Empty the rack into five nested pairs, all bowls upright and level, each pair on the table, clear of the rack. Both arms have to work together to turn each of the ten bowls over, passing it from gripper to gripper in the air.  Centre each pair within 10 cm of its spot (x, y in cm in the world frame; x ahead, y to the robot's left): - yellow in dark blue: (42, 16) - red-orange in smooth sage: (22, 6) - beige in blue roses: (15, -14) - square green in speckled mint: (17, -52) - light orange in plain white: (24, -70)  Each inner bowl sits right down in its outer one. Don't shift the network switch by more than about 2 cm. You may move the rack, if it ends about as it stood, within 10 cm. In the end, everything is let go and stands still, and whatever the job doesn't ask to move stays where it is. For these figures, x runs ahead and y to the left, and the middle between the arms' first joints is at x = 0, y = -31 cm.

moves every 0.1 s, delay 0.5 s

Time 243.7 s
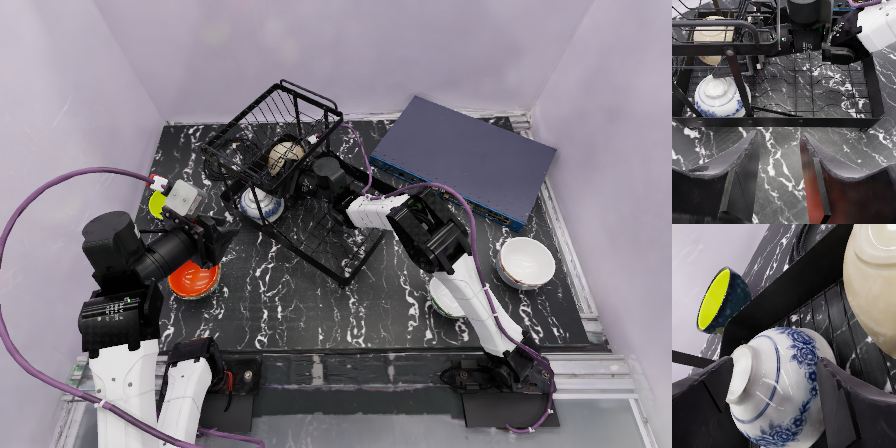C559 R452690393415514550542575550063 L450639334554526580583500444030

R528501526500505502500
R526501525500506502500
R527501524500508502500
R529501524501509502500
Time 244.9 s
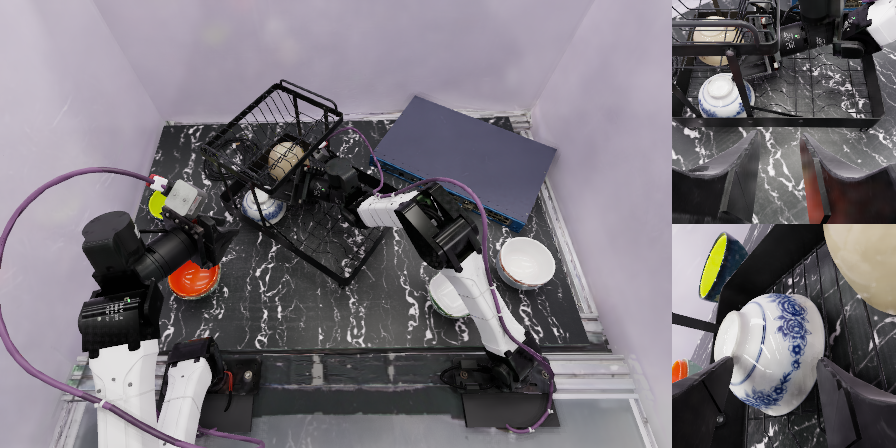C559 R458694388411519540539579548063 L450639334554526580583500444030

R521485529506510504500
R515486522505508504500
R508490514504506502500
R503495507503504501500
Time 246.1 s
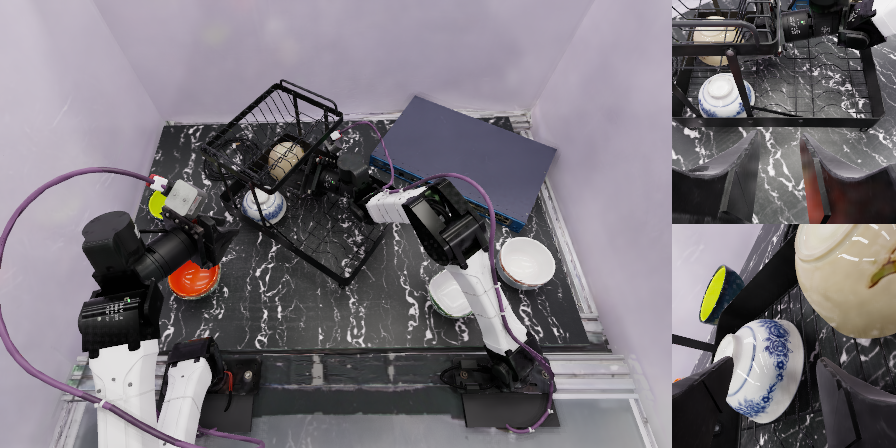C559 R464690395414514549540578548063 L450639334554526580583500444030

R499501499
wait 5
R492497495498501504500
R485493492497501509500
R484494487498501509500
R484499484500500507500
R483506492499500503500
R484510502
R483512512
R480514517497502500500
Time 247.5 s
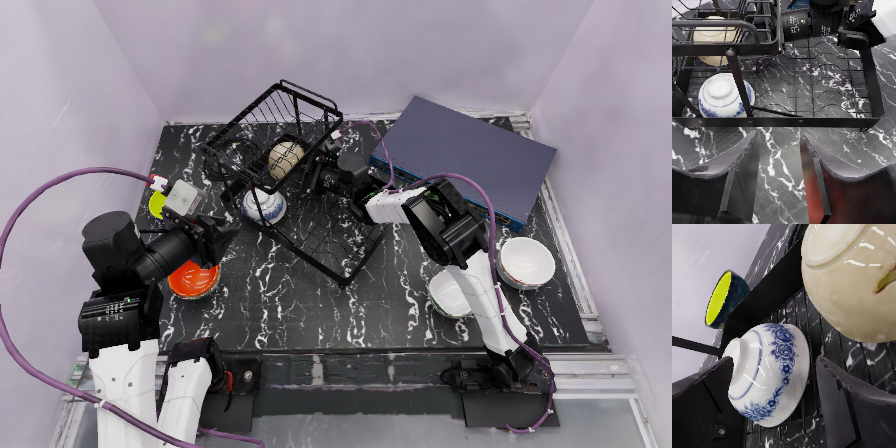C559 R463688395414511549537580548063 L450639334554526580583500444030

R479523515495502498500
R480530510494502496500
R483530504494501495500
R482527501494501496500
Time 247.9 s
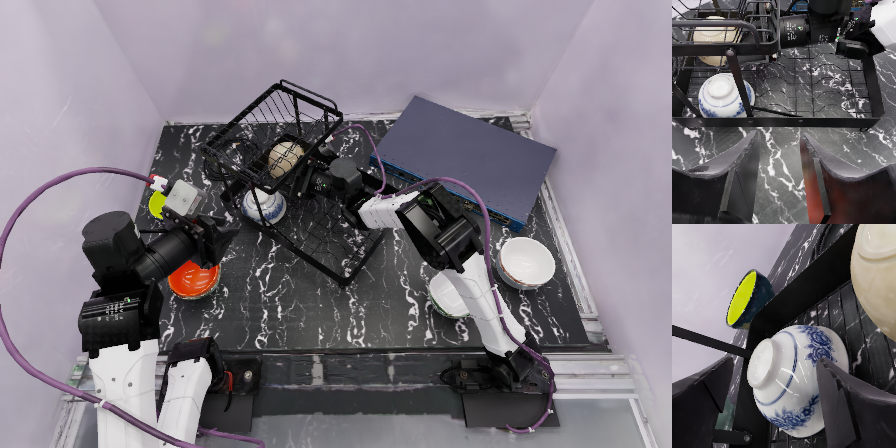C559 R457683391412505548532580551063 L450639334554526580583500444030

R482524499494500496500
R483523498495500497500
R485522495495500496500
R487522493496500497500
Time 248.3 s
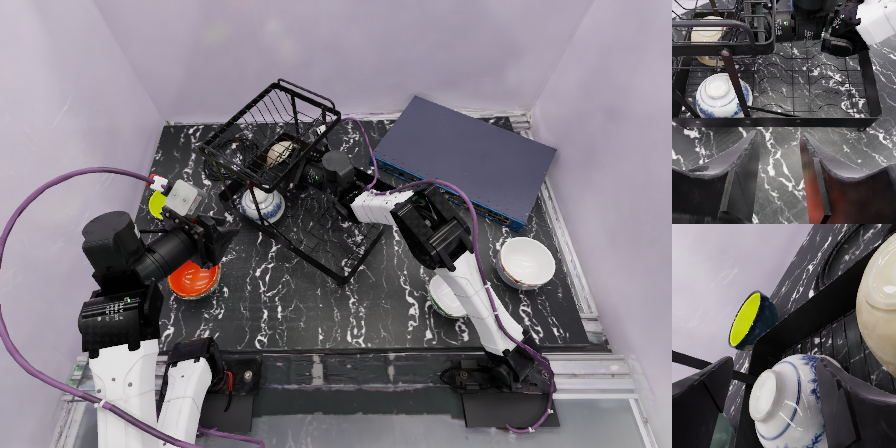C559 R452682397413501549531580551063 L450639334554526580583500444030

R487520491496500497500
R486518489496499497500
R486518488496499497500
R486517488497498497500
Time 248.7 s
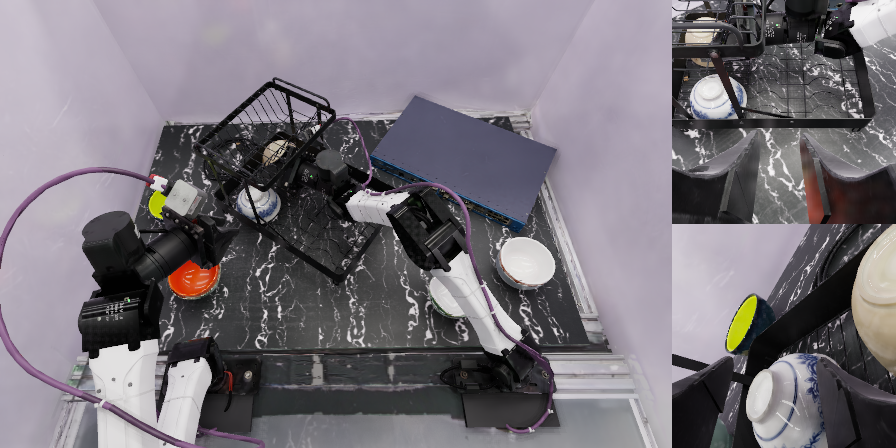C559 R450683398414503550532580550063 L450639334554526580583500444030

R487516488497498497500
R488516489497498497500
R489516490497498497500
R490515490498498498500
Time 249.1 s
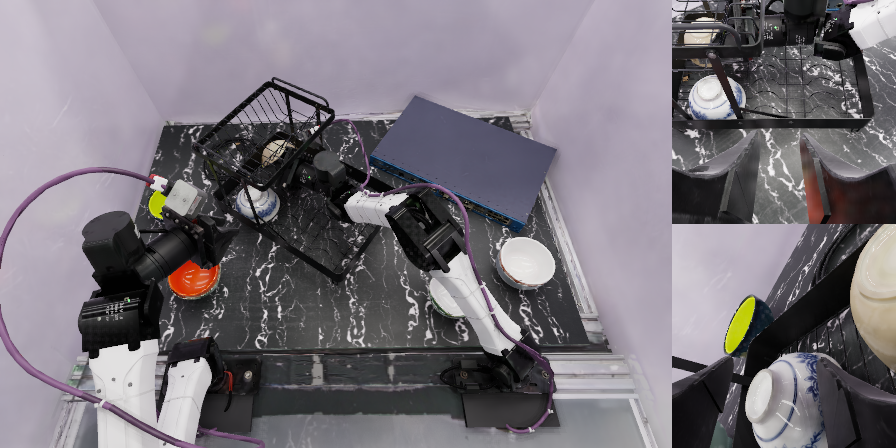C559 R449683397414504552533581549063 L450639334554526580583500444030

R490515491498498498500
R491515491498498498500
R490515491498498498500
R491514492498498498500
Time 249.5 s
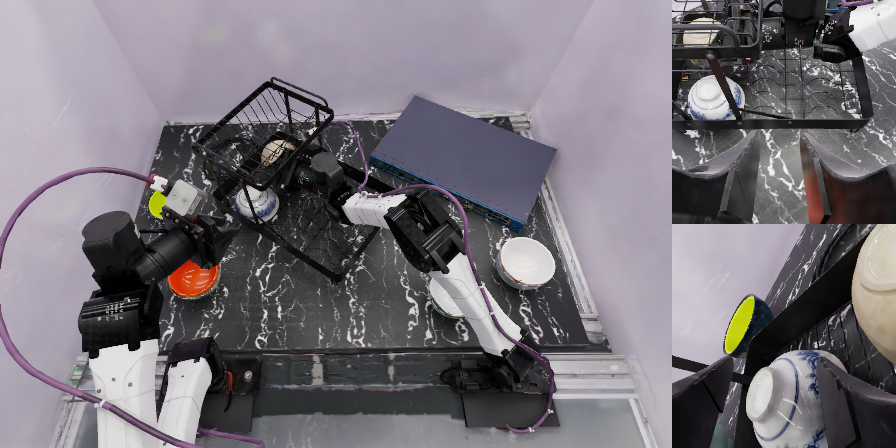C559 R448684397415504552534581548063 L450639334554526580583500444030

R497514498498499498500
R504512506
R505511505
R504511503
R502510500
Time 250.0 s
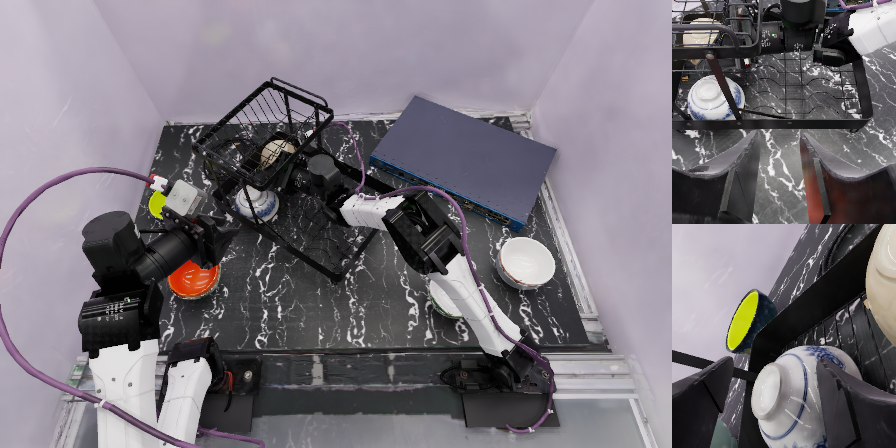C559 R445684394414505551533581548063 L450639334554526580583500444030

R502510500
R502509499
R501508499
R501507498
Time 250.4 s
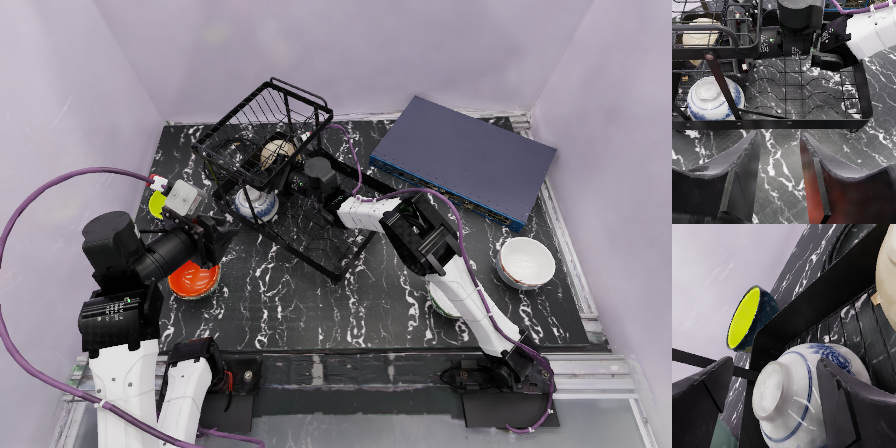C559 R444685393414504550532581548063 L450639334554526580583500444030

R500506498
R500506498
R500506498
R500506498
R500506499
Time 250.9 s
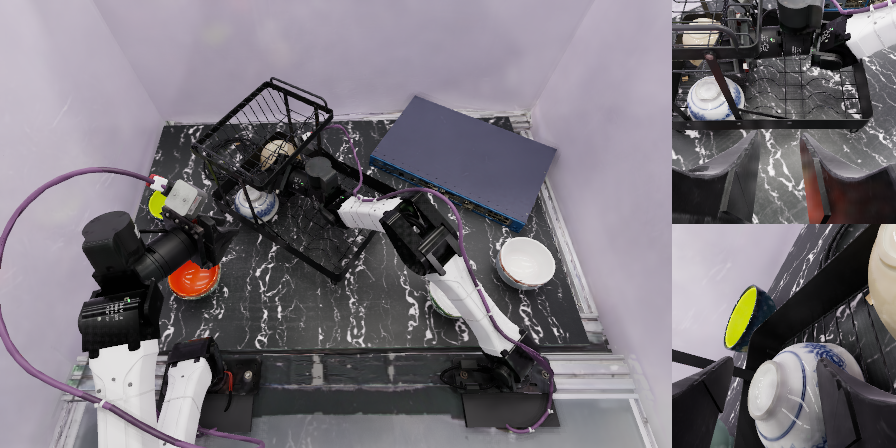C559 R444685394414505550533581548063 L450639334554526580583500444030

R501505499
R501505500
R501503499
R500502499
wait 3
R501501497
R502501494
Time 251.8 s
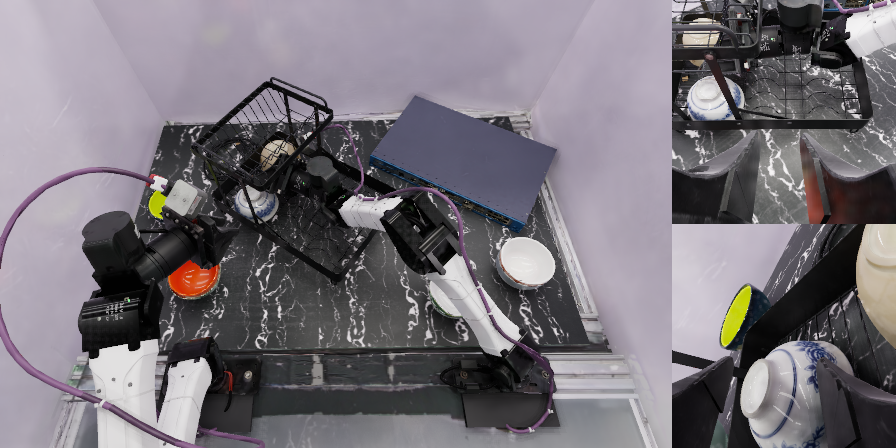C559 R445687395414507550534581547063 L450639334554526580583500444030

R506501492500499499500
R507495489500497499500
R506485485501495500500
R507482483501494500500
R507482482501494500500
R507480482501493501500
R507480482502493501500
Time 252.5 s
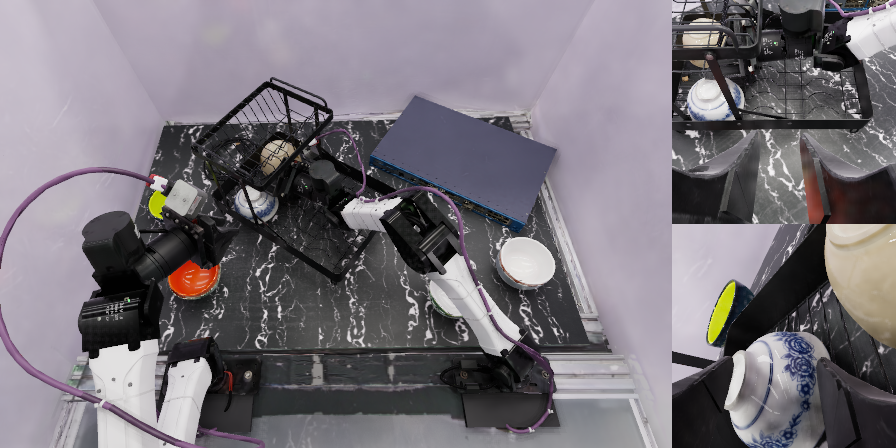C559 R448692395415510552537581545063 L450639334554526580583500444030

R507480482502492501500
R508480481502492501500
R508480482502492501500
R508477483502493501500
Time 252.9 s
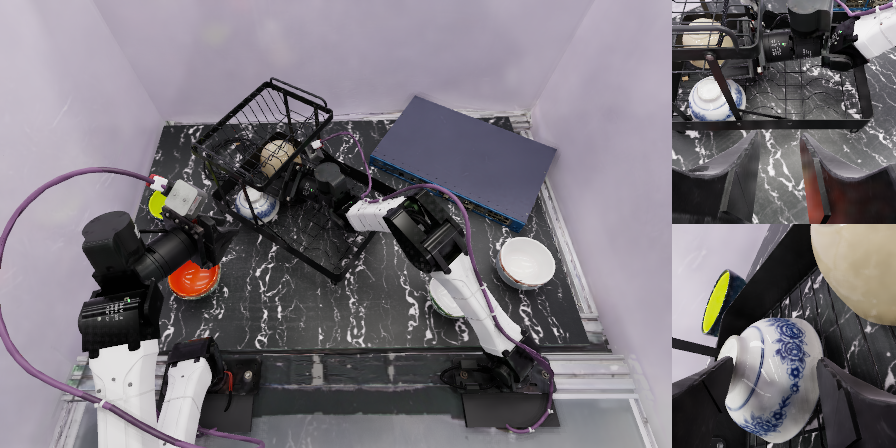C559 R451693392415512551539581544063 L450639334554526580583500444030

R509477485502494501500
R509477484502494501500
R510478484502494501500
R510479486502495501500
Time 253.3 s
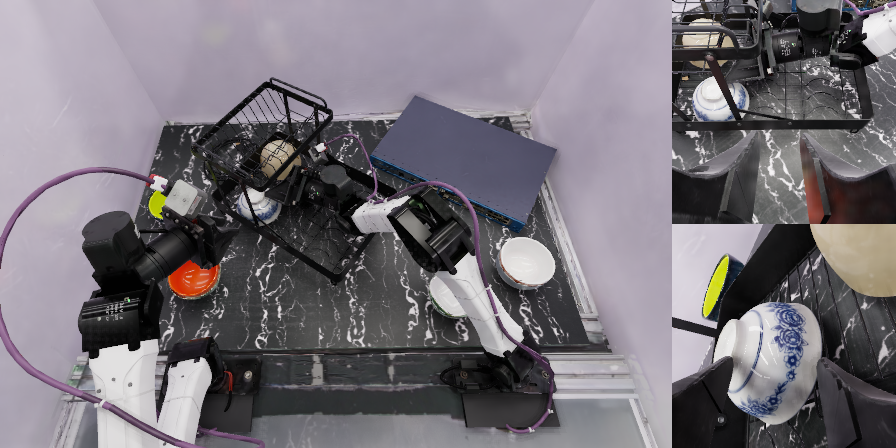C559 R455694388413515548538581545063 L450639334554526580583500444030

R510479486502495501500
R510479485502495501500
R510480484501494501500
R511481496502496502500
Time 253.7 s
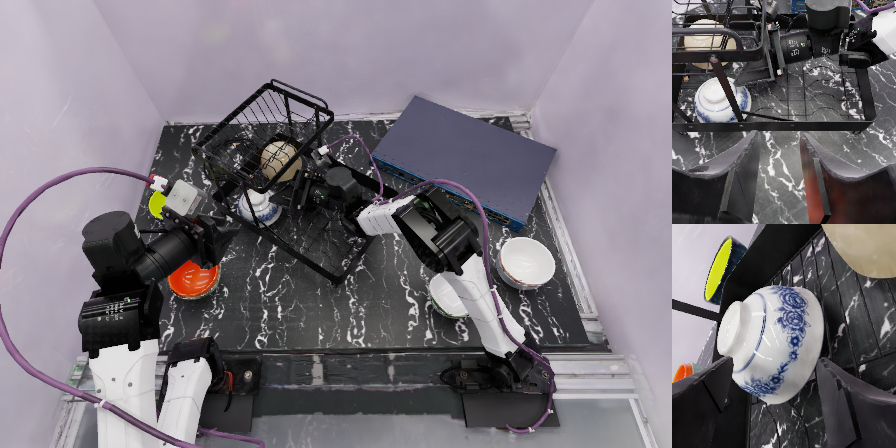C559 R458694385412516545538580546063 L450639334554526580583500444030

R513482507503497502500
R510482511503499502500
R513482514503500502500
R515483518503502502500
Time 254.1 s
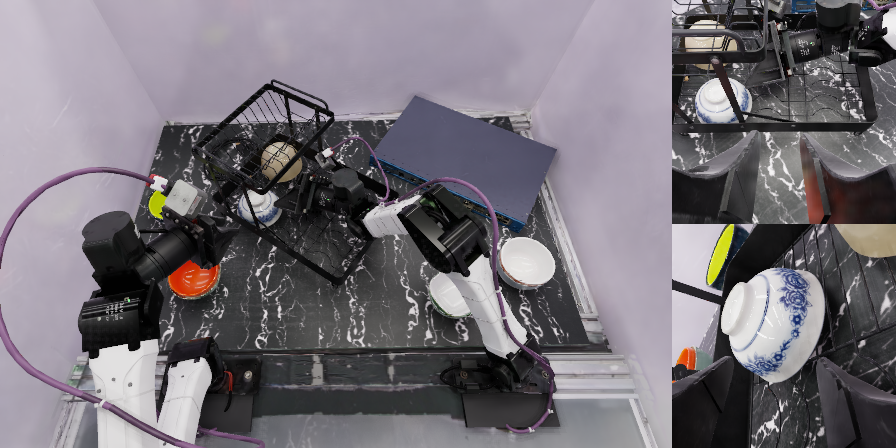C559 R461694381411518541538580547063 L450639334554526580583500444030

R517483521503502502500
R517483522503504502500
R518483521504505502500
R520483520504505502500
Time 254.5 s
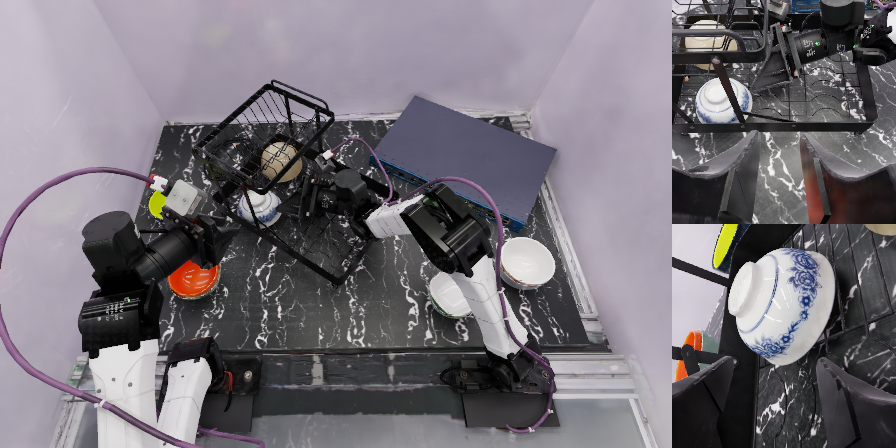C559 R462694378409519536535580548063 L450639334554526580583500444030

R521483519504505502500
R523483517504506502500
R522483517504506502500
R520483518503506501500
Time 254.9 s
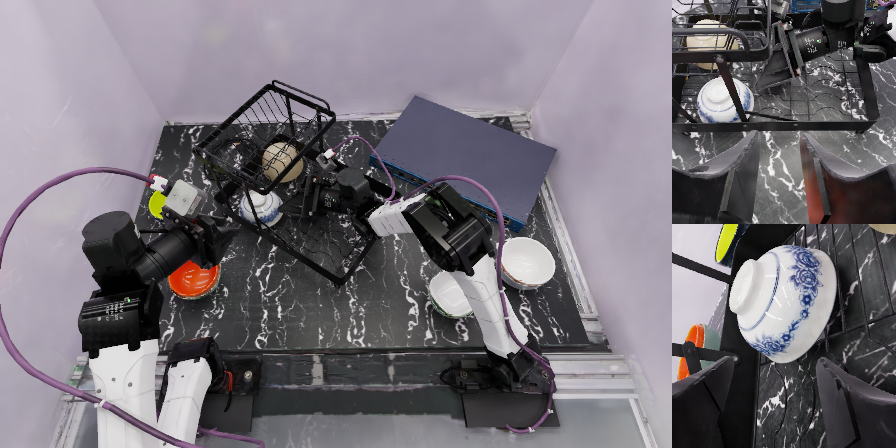C559 R463693378408518533534581548063 L450639334554526580583500444030

R516484518503506501505
R515484518503506501505
R515484518503507501500
R515485519503507501500
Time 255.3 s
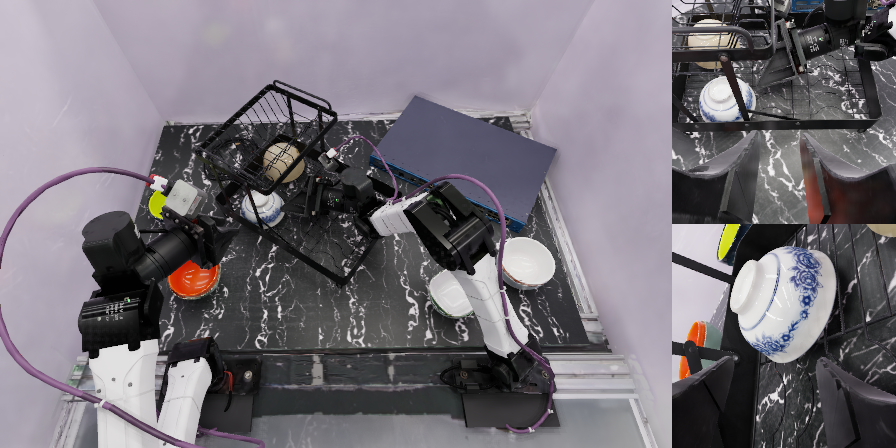C559 R465693378407517532532581549062 L450639334554526580583500444030

R514485518503507501500
R511485517503506501500
R508486514503505501500
R505486511503504501500
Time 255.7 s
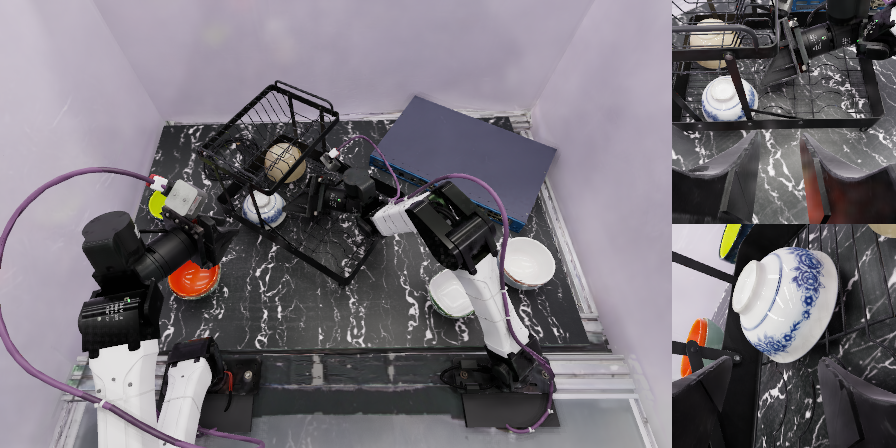C559 R466693377407517532532581550066 L450639334554526580583500444030

R502487508504503502500
R498488503504501502500
R491487495504498503500
R488487491503496503500
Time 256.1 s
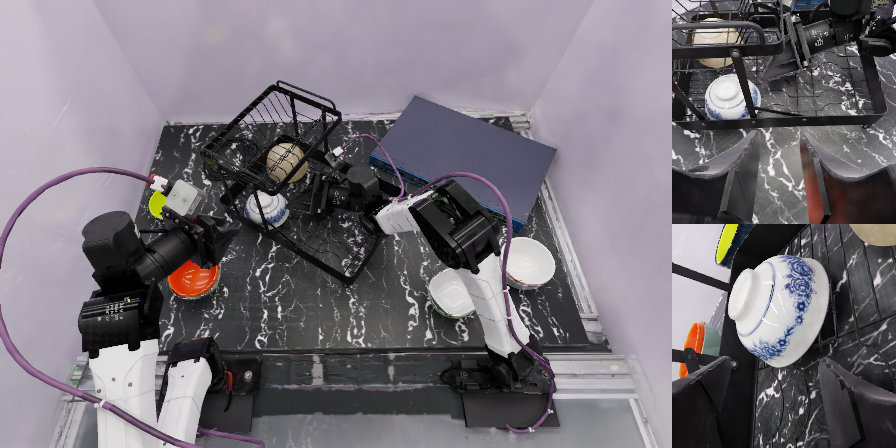C559 R468693379408518534533581548066 L450639334554526580583500444030

R490487492503496503500
R491487493503497503500
R493489495503497503500
R496491498502498502500
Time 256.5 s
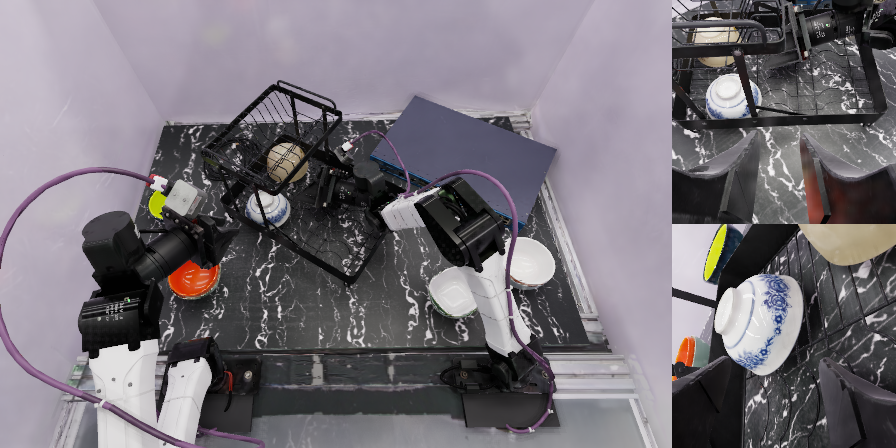C559 R473693385411519541538580546067 L450639334554526580583500444030

R498495500
R500497501
R500497501
R500498501
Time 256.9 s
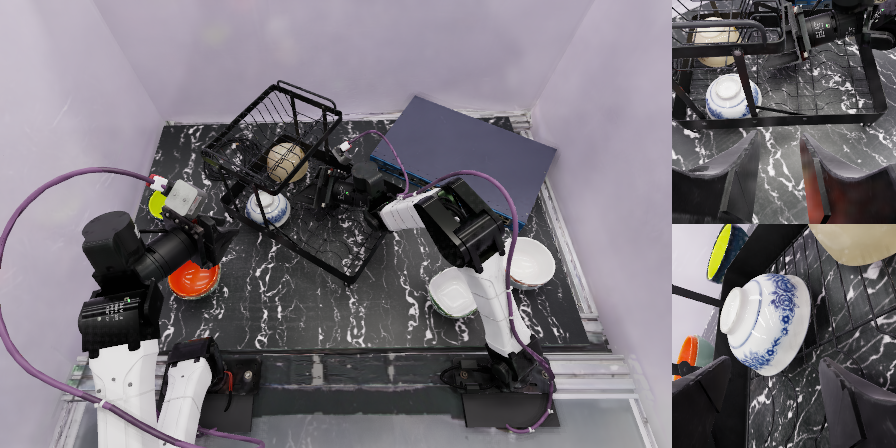C559 R471691383410518540537580547067 L450639334554526580583500444030

R499498501
R499498501
R499498501
R499498502
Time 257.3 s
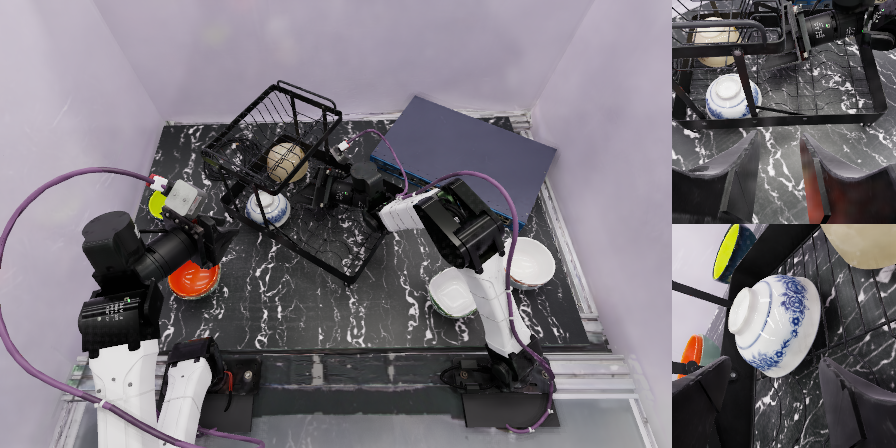C559 R470690383409517539536580549067 L450639334554526580583500444030

R504491503496504503500
R509484505491508504500
R496489510495507505500
R481499514500505504500
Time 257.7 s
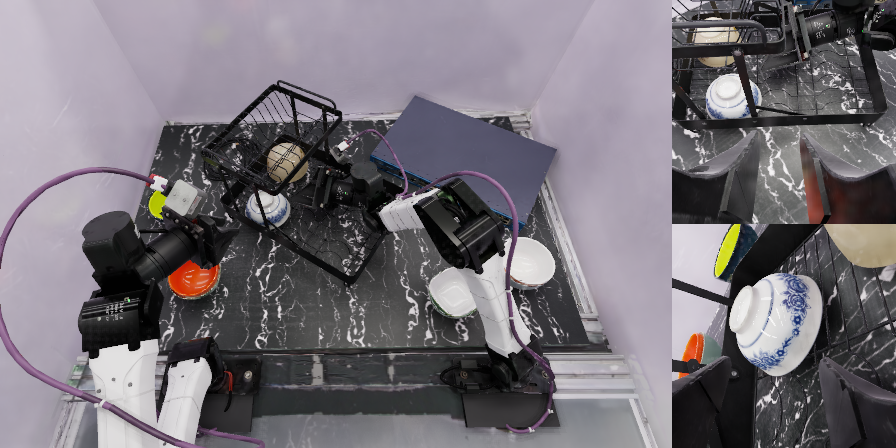C559 R470690382409517538535580549067 L450639334554526580583500444030

R479513514501504501500
R476525514502503500500
R477540510502501497500
R478541512500501496500
R480538515499502496500
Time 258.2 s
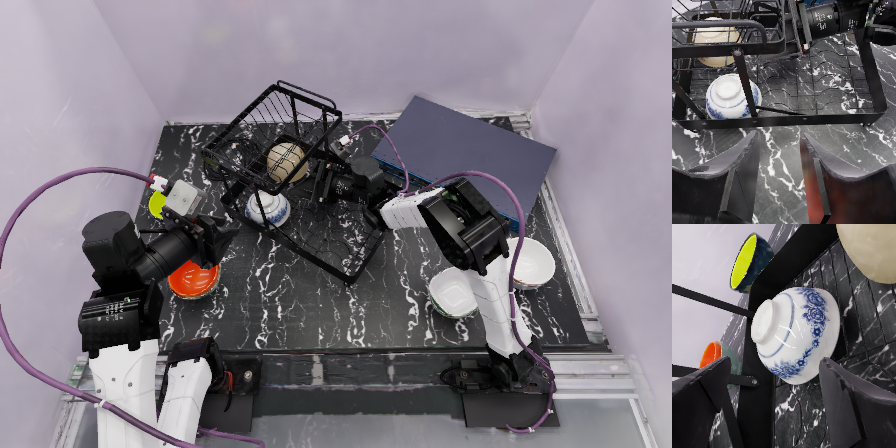C559 R469683384409512540532582548067 L450639334554526580583500444030

R481532514498503496500
R481532514496503495500
R480537510495503494500
R479541506494502493500
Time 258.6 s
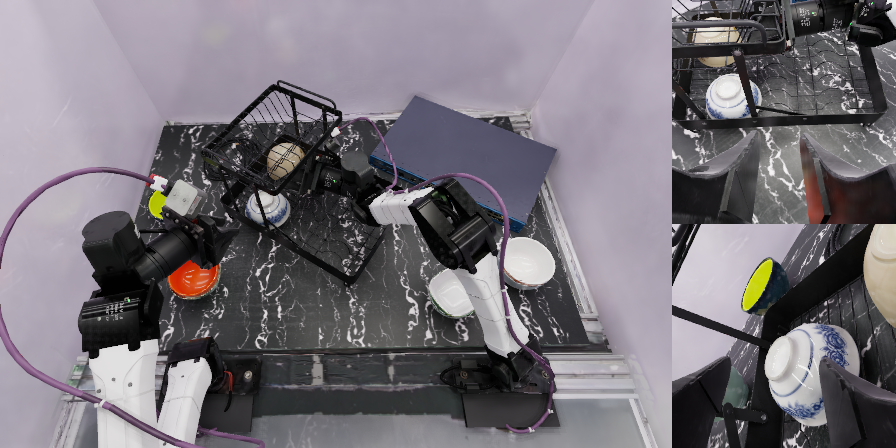C559 R461680388409505541528580553067 L450639334554526580583500444030

R482541499494501493500
R482539496493500493500
R482539495493500493500
R484538495494500493500
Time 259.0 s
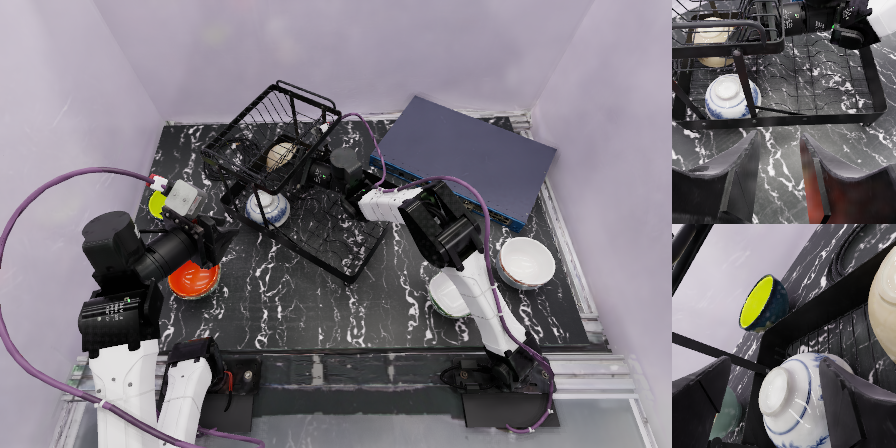C559 R456679393409501542527578556067 L450639334554526580583500444030

R486538492494500493500
R489537490494499493500
R489536488495499494500
R488535486495498494500
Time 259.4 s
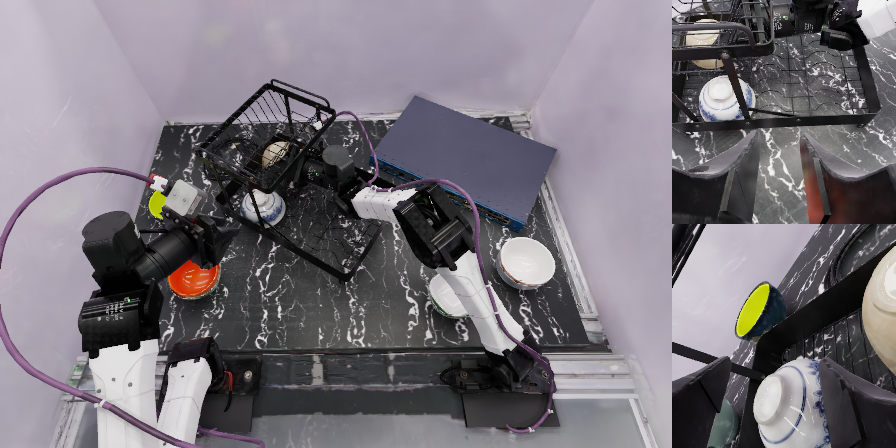C559 R452679395410502543528578556067 L450639334554526580583500444030

R489534486495498494500
R488534484495497494500
R487533482495497494500
R487533481495497494500
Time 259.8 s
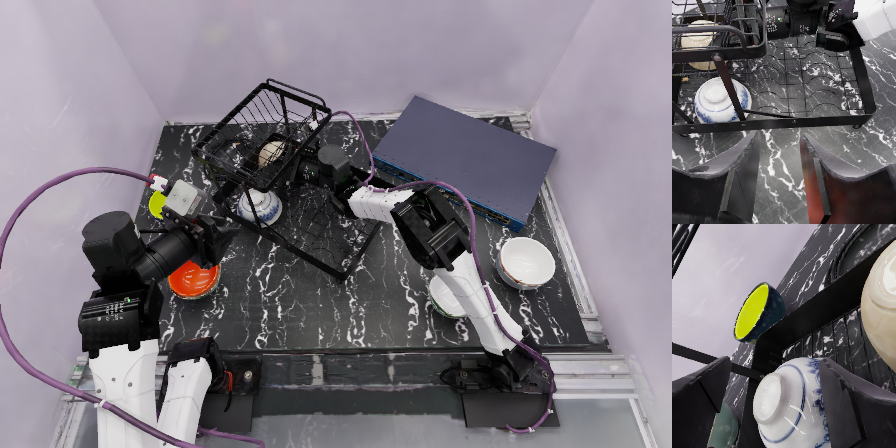C559 R450680395410503543529578555067 L450639334554526580583500444030

R487533482495497494500
R488532482495496494500
R489532483496496494500
R489532483496496494500
